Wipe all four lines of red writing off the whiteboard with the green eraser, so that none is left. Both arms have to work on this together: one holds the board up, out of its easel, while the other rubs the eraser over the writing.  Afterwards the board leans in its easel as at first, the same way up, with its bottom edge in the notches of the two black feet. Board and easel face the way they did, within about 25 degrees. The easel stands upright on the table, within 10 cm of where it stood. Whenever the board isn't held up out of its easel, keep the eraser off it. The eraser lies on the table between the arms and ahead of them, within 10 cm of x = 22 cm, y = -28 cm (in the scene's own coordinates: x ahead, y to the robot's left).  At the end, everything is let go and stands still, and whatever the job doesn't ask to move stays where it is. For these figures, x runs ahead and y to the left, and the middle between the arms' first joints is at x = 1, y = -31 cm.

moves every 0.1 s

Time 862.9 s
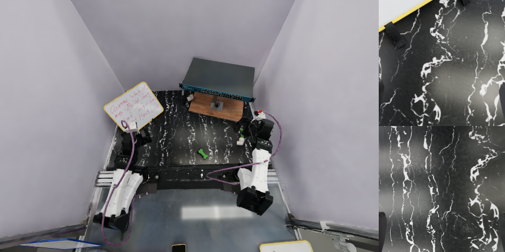C561 R573691359478548585591541501090 L419696345487543589598492519091

L494511507496494499491
L488523514492488498491
L483533520488483497484
L478536523488479496490
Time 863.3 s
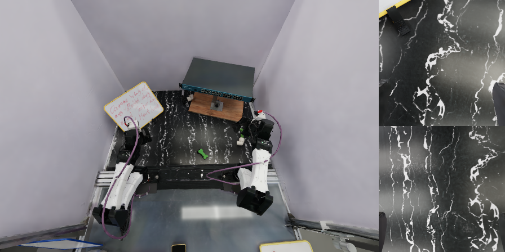C561 R573691359478548585591541501090 L418705348481555581596494526077

L476530525492477495484
L476525527495476495490
L476523528496476496484
L476523528495476496491
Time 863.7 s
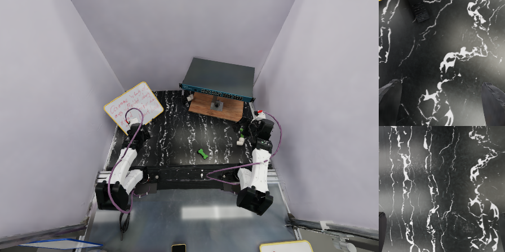C561 R573691359478548585591541501090 L412720353469569565589498545059

L477518528497477497485
L478507530500479497491
L481498531504481498493
L485491526506486499500
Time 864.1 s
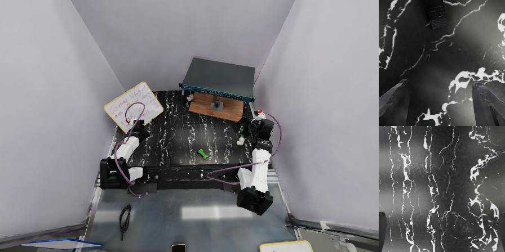C561 R573691359478548585591541501090 L408729357461577551580501560047

L487493521505488500490
L488493518504489501490
L487495518503489501493
L487495517503490501500
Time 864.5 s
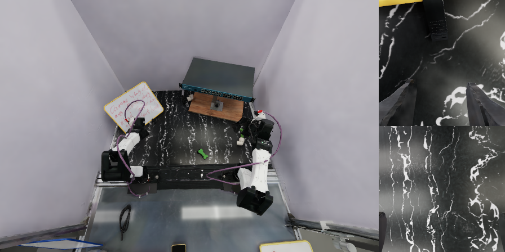C561 R573691359478548585591541501090 L406731360459579546576502565038

L487494516504491501500
L488493516504491501500
L488493516504491501500
L488493516503492502500
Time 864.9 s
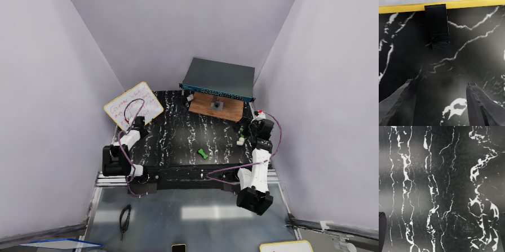C561 R573691359478548585591541501090 L405734361458580542573503568038

L489491514504493502500
L490489512504494502500
L491488510505495502500
L492487510505495502500
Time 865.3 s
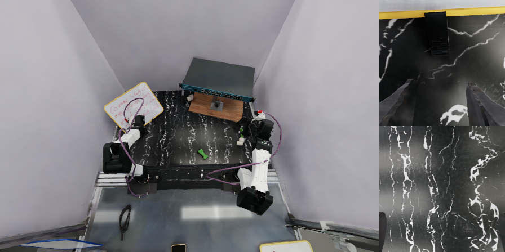C561 R573691359478548585591541501090 L404734362457581541572503570038

L492488509505496502500
L492488509505496502500
L493489508504496502500
L495492506503497502500
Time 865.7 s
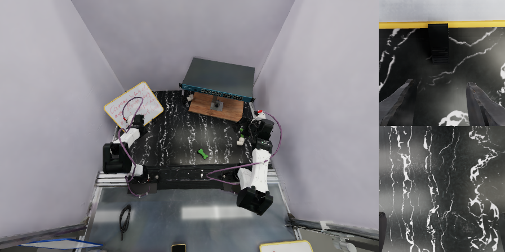C561 R573691359478548585591541501090 L403732364455579542569502572038

L498495503
hold
hold
hold
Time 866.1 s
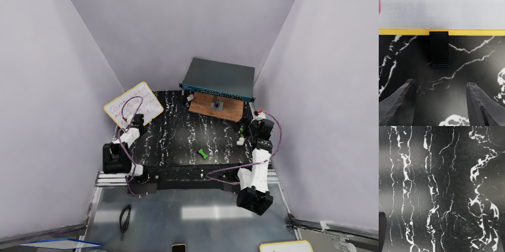C561 R573691359478548585591541501090 L402731365453578542568501573038

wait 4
L496508503
L491514507500501500500
L488520510500502500493
L487525510498502500493
L491523508498503499491
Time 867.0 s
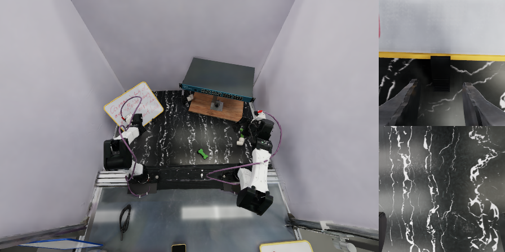C561 R573691359478548585591541501090 L398735368452577542567501575031

L495520506498504499500
L498515504499504499494
L499512502499504499500
L500511499498503498473
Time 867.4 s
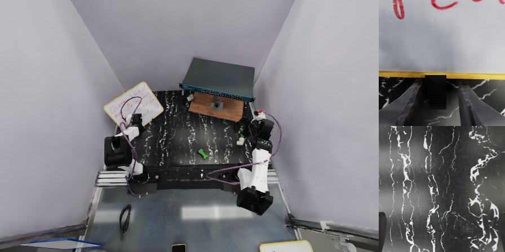C561 R573691359478548585591541501090 L397736370452576543567501574021

L501511496497503498474
L501511495497503498484
L503511496498503498488
L503511497498503498488
L503511496497503498488
L503511496498503498490
L503511497498503498490
L508511496498501498490
L512510495497499498490
L523510494497495498490
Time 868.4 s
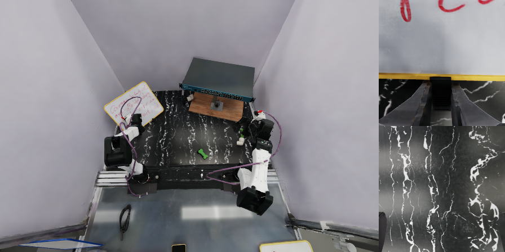C561 R573691359478548585591541501090 L396737370451576543567501574013

L533510492497491498490
L545510490497486497490
L553510488497484495490
L555510487496484494490
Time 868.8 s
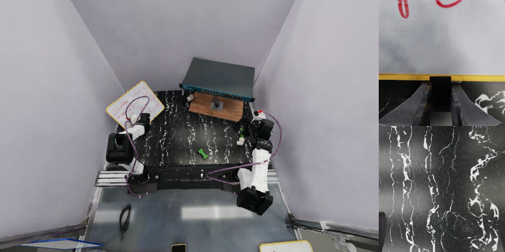C561 R573691359478548585591541501090 L406737371443573539557501582013

L550510484495485494490
L542509483494487494490
L537509483494489494490
L532509483494490494490
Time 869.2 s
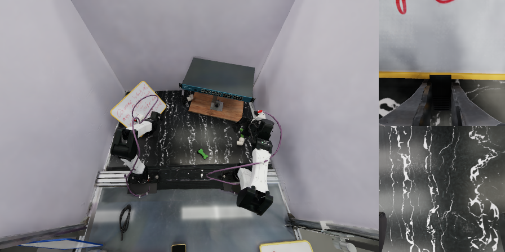C561 R573691359478548585591541501090 L415737371439572532548501588013

L529508484495491494490
L527508484495493493490
L525508484495494493490
L522508486495495493490
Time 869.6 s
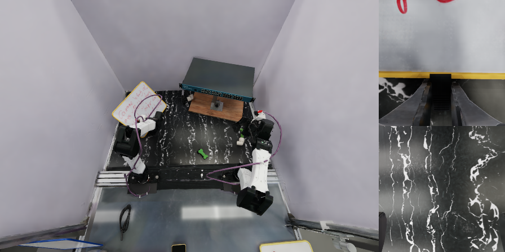C561 R573691359478548585591541501090 L419737370437572529542500591013

L522508486494496493490
L523508487494496493490
L524508487495495493490
L523508487495496494490
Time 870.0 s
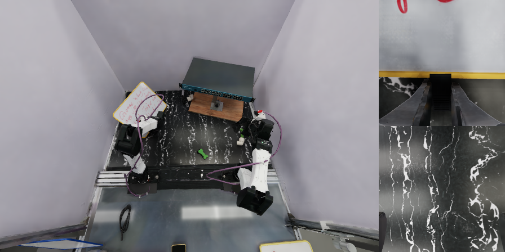C561 R573691359478548585591541501090 L421737370436572527539500592013

L520508488495497493490
L518508488495498493490
L517508488495499493490
L517508489495499493490
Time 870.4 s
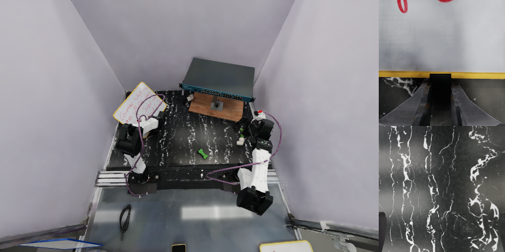C561 R573691359478548585591541501090 L422737370436572526538500593013

L516508488495499493490
L515508489495499493490
L514508489495500493490
L513508489495500494490
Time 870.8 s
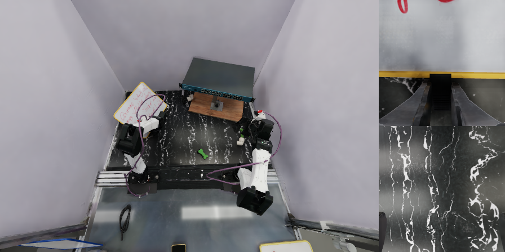C561 R573691359478548585591541501090 L423737369436572526537500593013

L513508490495500494490
L511507492495500494490
L509507493495500495490
L507507493496501495490
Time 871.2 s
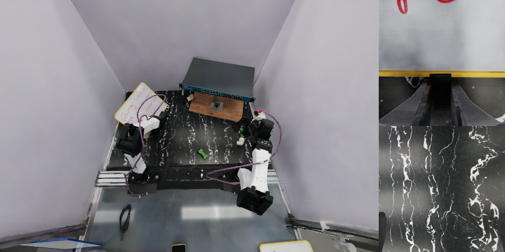C561 R573691359478548585591541501090 L425737369437573525536500593013

L506507493496501495490
L506507494496501496490
L506507494496501496490
L506507494496501496490
L506507494496501496490
L506507494496501496490
L506507494496501496490
L506507494496501496490
L506507494496501496490
L506507494496501496490
L508507492496501496490
L511507491496501496490
L513507490496501496490
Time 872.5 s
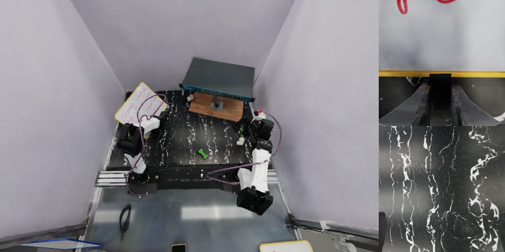C561 R573691359478548585591541501090 L425737369437574525536500593013

L514507490496501496490
L511507491496501496490
L508507492496501497490
L504507494496501497518
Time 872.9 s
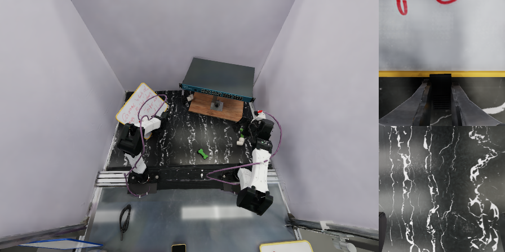C561 R573691359478548585591541501090 L427737368438574525536499593013

L502507495496502497518
L510494492497505496524
L503472495503507503509
L505457494505509505506
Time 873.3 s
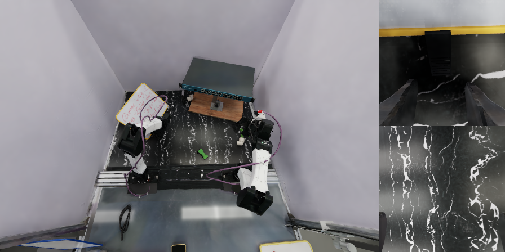C561 R573691359478548585591541501090 L436739364449583522540500592036

R491503496498497497500 L497444500509512506505
R483506493496493495500 L485435510512513507505
R480508491496493494500 L477438517513512508500
R479509490495492493494 L467440524513513509500
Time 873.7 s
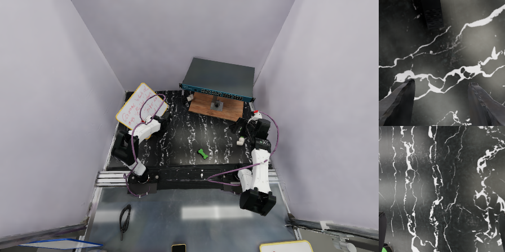C561 R569693358474552582592539504090 L441727362458585531551493586041

R482507489496493492494 L459443529513514509500
R481508489496492491495 L453442534514515509500
R488505492497495492500 L460450532515512510500
R495502495498497494500 L469459527514508511500
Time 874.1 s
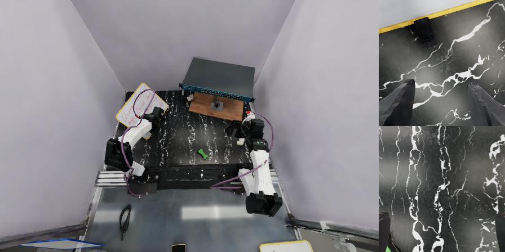C561 R562696355470557577593535510084 L434718366465585539560488579041

R495502495498497494500 L469458528514509511500
R488502493498495493500 L461452532515510509500
R481503491497492492500 L455440537517512508500
R486501493499494493500 L458443534518508509500
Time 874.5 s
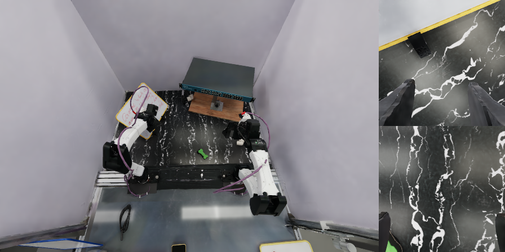C561 R558698352468561573594530515084 L430713370473585545567483572041

R495498497500498495500 L467452528516506511500
R495498497500498494494 L467455525515507511506
R489499495499495493494 L460450528515509510506
R481501492498492492495 L453439534518510508500
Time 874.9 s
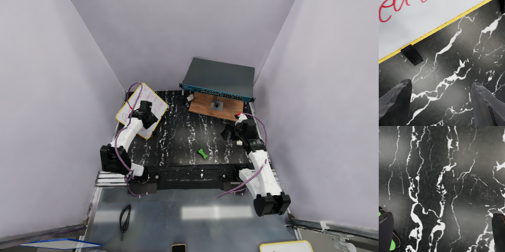C561 R555700350468564570595526519079 L428707373481584551573478564046

R487499495499495494500 L456443532518507510500
R495495499500498496500 L465454524516504511500
R495495499500499495500 L466455522515506511500
R488496497499496494500 L459448525516508510500
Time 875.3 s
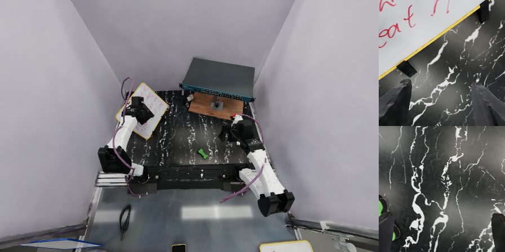C561 R551702348467568566595522524078 L425700378490581557578470555046

R481496494498493493500 L451437531519509509500
R486493497500496495500 L453448526516506511500
R495491501501499497500 L463466517511503513500
R494492501501499497494 L465471515509505512500
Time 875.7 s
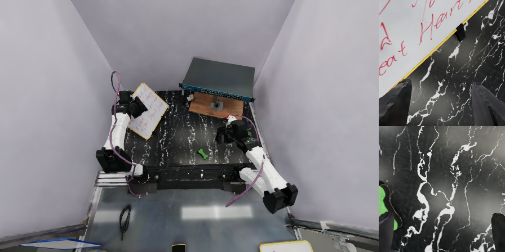C561 R547704346467572561594518530078 L419689384498575566581462546046

R488493498500497496494 L459463519510507511500
R481495495499494494500 L452449526514509510500
R484493497500496496500 L453454522514505511500
R486494497500496495500 L456456519513507511506
